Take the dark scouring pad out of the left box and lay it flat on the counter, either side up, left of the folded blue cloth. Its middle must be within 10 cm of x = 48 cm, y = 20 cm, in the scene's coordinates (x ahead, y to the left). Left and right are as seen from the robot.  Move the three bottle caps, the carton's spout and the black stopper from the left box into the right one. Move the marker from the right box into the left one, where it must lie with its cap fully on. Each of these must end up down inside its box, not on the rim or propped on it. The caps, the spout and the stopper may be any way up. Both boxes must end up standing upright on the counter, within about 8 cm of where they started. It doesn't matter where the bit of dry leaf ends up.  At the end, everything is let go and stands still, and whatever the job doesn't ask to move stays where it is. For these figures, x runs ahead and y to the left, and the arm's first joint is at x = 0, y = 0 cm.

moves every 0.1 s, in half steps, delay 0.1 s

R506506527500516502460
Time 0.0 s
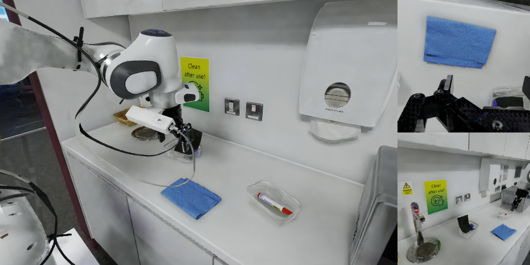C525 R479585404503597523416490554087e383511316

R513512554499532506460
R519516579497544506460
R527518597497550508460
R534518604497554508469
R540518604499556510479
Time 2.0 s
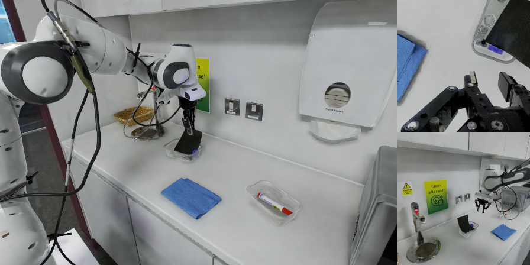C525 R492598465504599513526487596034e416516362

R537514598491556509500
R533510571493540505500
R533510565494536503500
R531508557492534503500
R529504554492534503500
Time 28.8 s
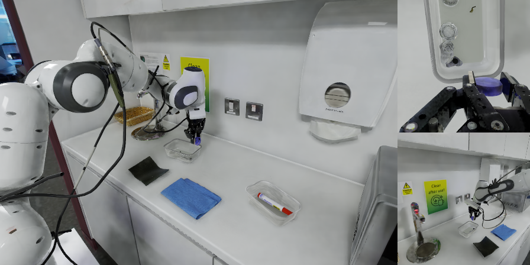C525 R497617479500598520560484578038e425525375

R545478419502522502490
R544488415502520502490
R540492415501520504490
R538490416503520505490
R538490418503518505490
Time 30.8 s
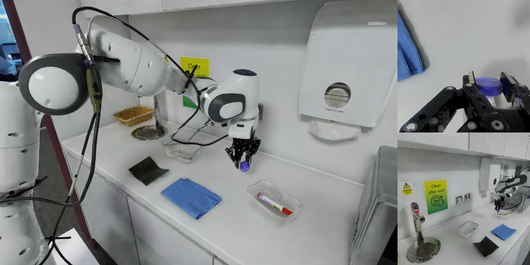C525 R541613418506599513591489539038e430521360

R551492440508518503490
R554496443508518503490
R558498443508520503490
R561500442508520503490
R563500442508520503490
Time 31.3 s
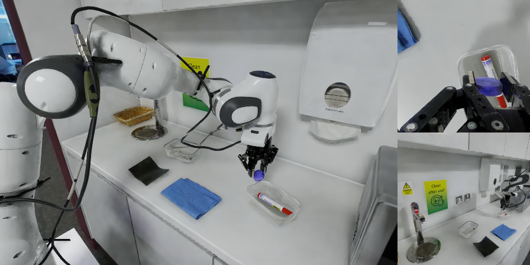C525 R550612402507599512596490527038e434522357

R563500442510520503490
R562510444510522503490
R562518446508524503490
R554542457508524503490
R547562470508524503490
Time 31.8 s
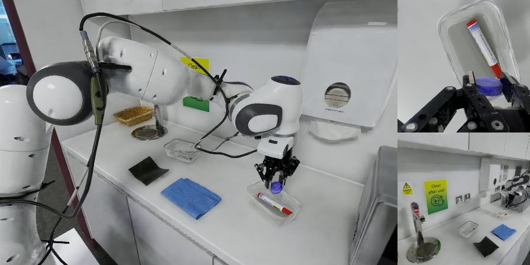C525 R560614388507599510599491514038e440525357

R532574488508518501490
R526574504508512499490
R523564511508508497490
R518542515509506495490
R516532514509504495490
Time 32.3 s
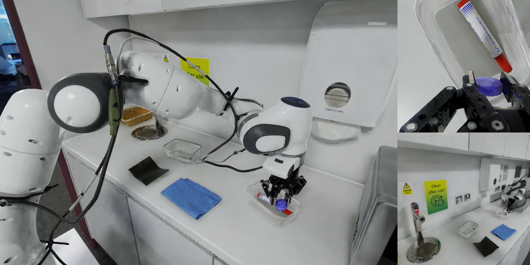C525 R563627383505600509600495505038e445530358

R514526514511504493490
R512524516511502493490
R512524516511502493490
R508524513511502493490
R508524513511500495490
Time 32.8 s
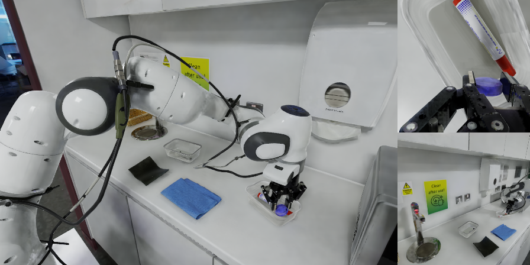C525 R564632383505600509600494504038e447532360

R506524513511500495490
R508522513511500495490
R508516513511500493490
R508510513511500493490
R506506513511500493490
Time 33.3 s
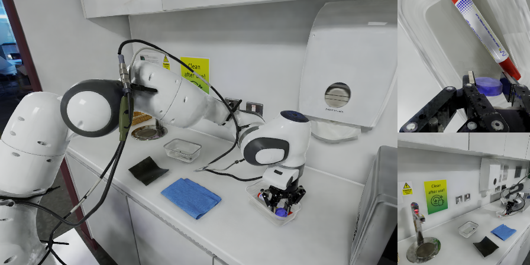C525 R564635383505600508600495503038e448533360

R506502513511500493514
R506502513511500493509
R506502513511500493508
R503502508509498495500
R499500504506498499500
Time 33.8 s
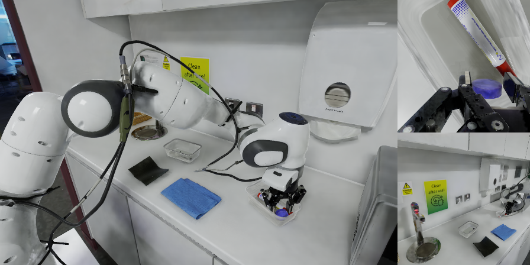C525 R565636385507599511600493502046e448533360

R498496500
R496494499
R496494499
R496496501
R496496501
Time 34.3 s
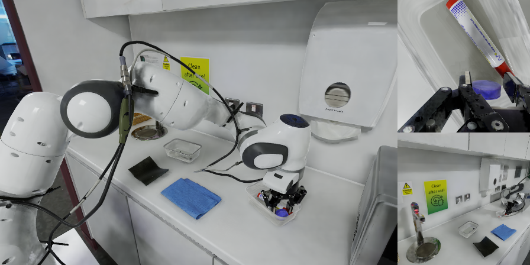C525 R566636385508599513600492503046e448533360

hold
hold
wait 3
R498466500498496500500
R498430500498492500500
R489404509498480502500
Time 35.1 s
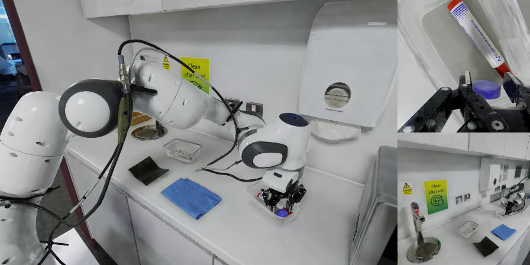C525 R565635385508599514600492504046e447532359

R480390515495470503500
R466410530494464503492
R456436542492460503492
R446468555490460503494
R441490561490462503500
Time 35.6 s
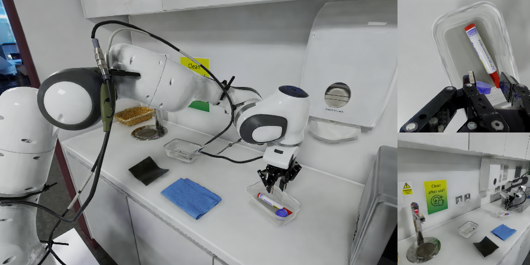C525 R560618392505598517597492522037e442527357

R437502560490466503500
R435508558492468503500
R434506555492468501500
R434504553492470501500
R434502553492470501500
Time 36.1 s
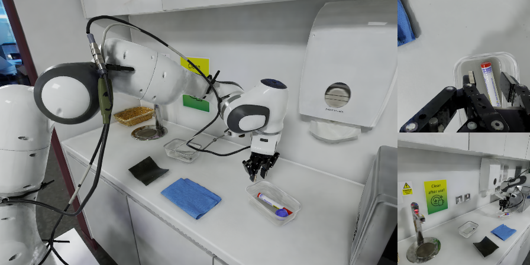C525 R549618406500599516590493542038e438525359

R436502554492470499500
R438504554492470499500
R438504552490470499500
R440504552490470499500
R442504555492468499500
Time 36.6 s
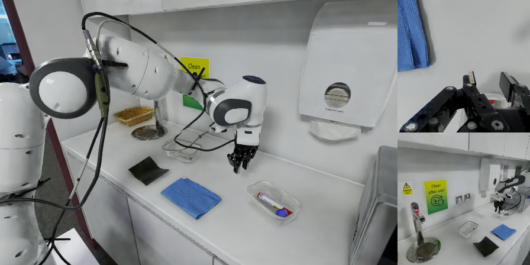C525 R537618420496599515581494559038e433523361

R442504555492468499500
R442504553492470499500
R442504553492470499500
R442504553492470499500
R442504553492470499500
